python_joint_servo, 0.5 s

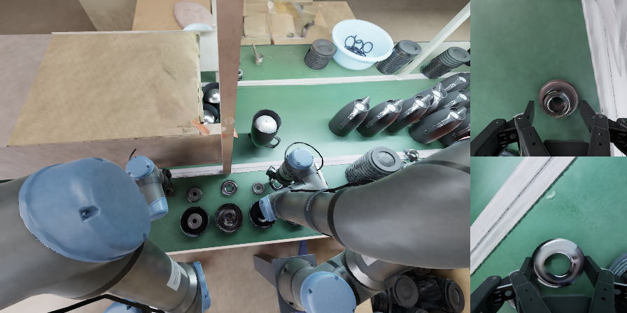R joints -73 -112 -143 -14 90 62, 381 -269 28, 0 0 -100, -71 -71 0, 73. L joints -72 -113 -141 -16 90 -58, 395 239 28, 0 0 -100, 97 -25 0, 65. Camera 162 -2 896, 40 -9 -91, -10 -99 5
right.servo_j([-1.272, -1.952, -2.502, -0.252, 1.569, 1.074])
right.gripper.move(0.073)
left.servo_j([-1.255, -1.969, -2.469, -0.275, 1.572, -1.011])
left.gripper.move(0.065)

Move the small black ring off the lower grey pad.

right.servo_j([-1.272, -2.023, -2.506, -0.180, 1.569, 1.074])
right.gripper.move(0.038)
left.servo_j([-1.255, -1.988, -2.470, -0.255, 1.572, -1.011])
left.gripper.move(0.062)
